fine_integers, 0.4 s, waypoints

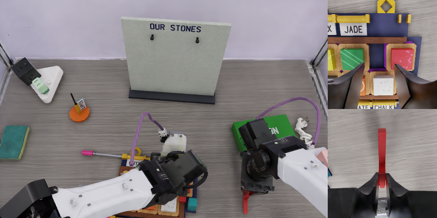R 240 -229 68, 17 -2 -99, -15 -99 0, 10. L 269 -17 59, 57 -7 -82, -12 -99 0, 48. Camera -11 2 861, 54 -1 -84, -1 -100 1
23966,-22897,6788,31096,-2421,2686,995,26865,-1734,5885,29555,-1752,9246,4776

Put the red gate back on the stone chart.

23760,-24906,12705,31109,-2339,2752,0,26583,-2841,5653,29778,-1797,8747,516
